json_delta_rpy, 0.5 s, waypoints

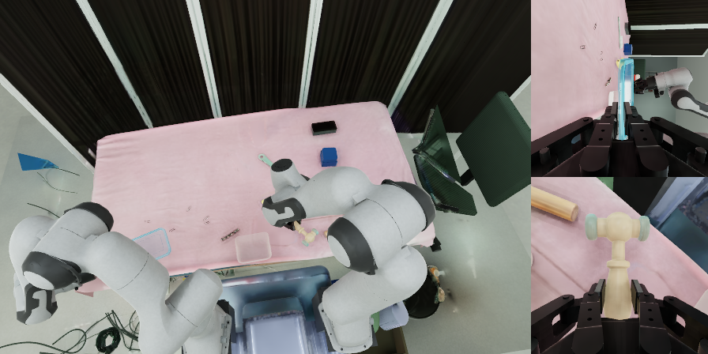R 305 -116 70, -26 -15 -95, -65 75 6, 28. L 235 513 113, 30 -94 -16, 5 -16 99, 7. Camera -114 18 1243, 48 -3 -88, -11 -99 -2

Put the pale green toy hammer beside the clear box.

{"right": {"position": {"x": 0.4, "y": -6.0, "z": -30.2}, "rotation": {"roll": -0.2, "pitch": -1.4, "yaw": -2.1}, "grip": 0.00}, "left": {"position": {"x": 0.0, "y": 0.1, "z": 0.0}, "rotation": {"roll": 0.0, "pitch": -0.1, "yaw": 0.0}, "grip": 0.00}}
